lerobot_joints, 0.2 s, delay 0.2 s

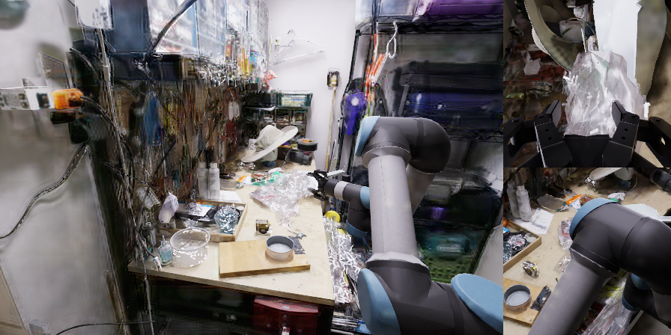R joints -247 -39 105 -237 -39 83, 556 -480 86, 96 -27 -11, -10 4 -99, 61. Camera 141 520 518, 57 -76 -33, -80 -60 1
{"j1.pos": -247.1, "j2.pos": -38.9, "j3.pos": 105.4, "j4.pos": -236.9, "j5.pos": -39.3, "j6.pos": 82.8, "grip.pos": 72}

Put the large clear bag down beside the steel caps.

{"j1.pos": -246.9, "j2.pos": -38.8, "j3.pos": 105.2, "j4.pos": -236.9, "j5.pos": -39.4, "j6.pos": 83.0, "grip.pos": 67}
